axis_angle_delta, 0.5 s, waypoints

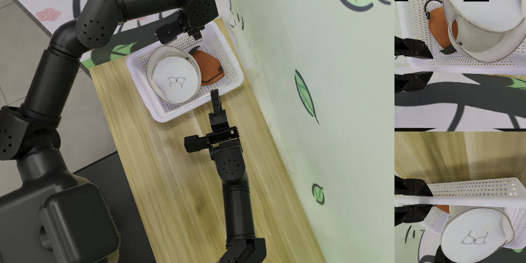R 507 215 92, 30 77 -57, 0 60 80, 16. L 534 443 151, 15 23 -96, 0 97 23, 29. Camera 316 -38 1243, 7 14 -99, 90 -44 0

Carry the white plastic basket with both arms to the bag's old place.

right position: 0.0 -1.0 0.1; rotation: 0.59 0.45 -0.67 0.4; gripper: 0.0
left position: 0.0 0.0 0.0; rotation: -0.30 -0.95 0.02 0.1; gripper: 2.9
